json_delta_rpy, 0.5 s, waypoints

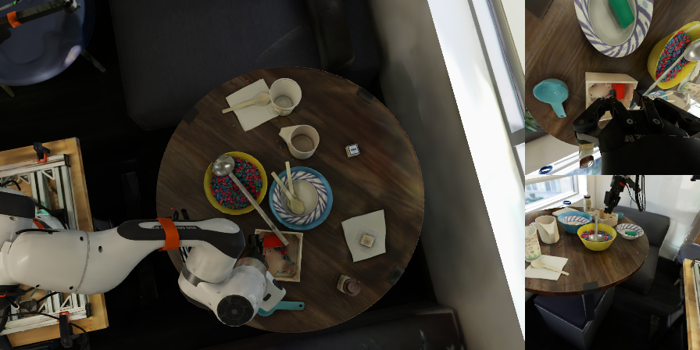R 632 -151 94, 20 29 -93, 12 94 32, 43. Camera 644 -132 1347, 2 14 -99, 98 -19 0

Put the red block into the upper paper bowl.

{"arm": {"position": {"x": 15.7, "y": 4.8, "z": -46.0}, "rotation": {"roll": -0.3, "pitch": 0.9, "yaw": 2.2}, "grip": 0.50}}
